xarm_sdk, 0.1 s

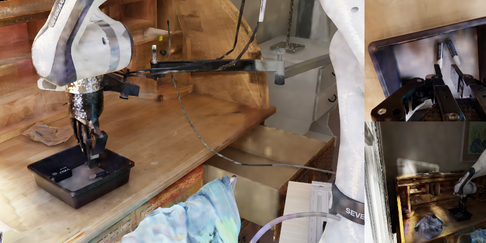R 551 -125 233, 0 0 -100, -80 60 0, 21. Camera 108 661 715, 26 -88 -40, -96 -28 0
arm.set_servo_cartesian([550.8, -124.6, 232.9, 180.0, 0.0, -126.8])
arm.set_gripper_position(199)

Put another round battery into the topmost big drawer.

arm.set_servo_cartesian([550.2, -124.7, 231.1, 179.9, -0.2, -126.8])
